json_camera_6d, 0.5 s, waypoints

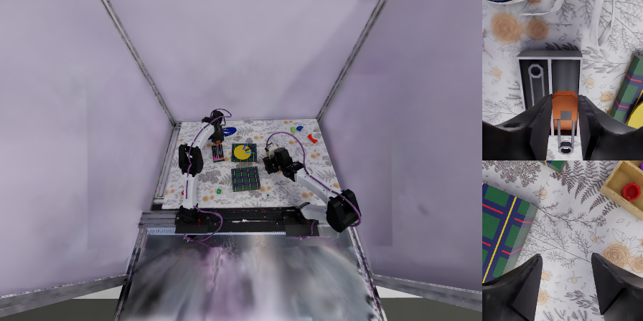R 171 33 952, -34 -17 92, 87 -44 24, 50. L -155 -132 1079, -5 12 99, 98 -18 7, 24. Camera 958, -2 -50 -86
{"right": {"position": [0.171, 0.033, 0.952], "rotation": [-0.364, -0.883, -0.296, 0.867, -0.437, 0.239], "gripper": 0.050}, "left": {"position": [-0.155, -0.132, 1.079], "rotation": [-0.183, -0.977, 0.108, 0.982, -0.176, 0.070], "gripper": 0.024}}

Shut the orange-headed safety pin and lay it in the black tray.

{"right": {"position": [0.171, 0.033, 0.952], "rotation": [-0.363, -0.883, -0.297, 0.867, -0.437, 0.240], "gripper": 0.050}, "left": {"position": [-0.155, -0.127, 1.086], "rotation": [-0.183, -0.974, 0.134, 0.982, -0.174, 0.075], "gripper": 0.000}}
